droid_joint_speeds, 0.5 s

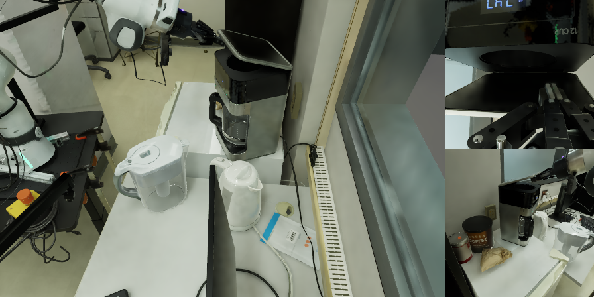R joints 0 3 6 -131 10 197 -8, 709 39 537, 88 5 -46, -6 100 0, 0. Camera 626 -846 967, 7 70 -71, 100 -10 0

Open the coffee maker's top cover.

[0.02, 0.00, -0.01, 0.00, 0.02, 0.00, -0.02, 1.00]
